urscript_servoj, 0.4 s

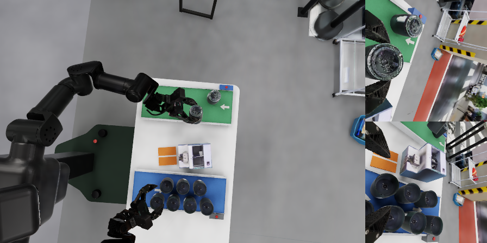R joints -50 -47 61 -124 -105 30 -54, 468 -14 203, 61 42 -67, 37 -90 -22, 94. L joints -13 53 -4 -98 86 35 27, 603 394 180, 83 -5 -55, 16 -93 33, 69. Camera 542 259 1283, -2 8 -100, 99 11 -1
servoj([-0.8801, -0.8274, 1.0669, -2.1663, -1.8366, 0.5221, -0.9481]) # right
rq_move(0) # right
servoj([-0.2245, 0.9193, -0.0732, -1.7181, 1.5045, 0.6121, 0.4629]) # left
rq_move(68) # left

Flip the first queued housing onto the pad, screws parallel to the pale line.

servoj([-0.8380, -0.7633, 1.0020, -2.0619, -1.9079, 0.4162, -0.7333]) # right
servoj([-0.0860, 0.8722, 0.1225, -1.7553, 1.7403, 0.5892, 0.4390]) # left
rq_move(178) # left
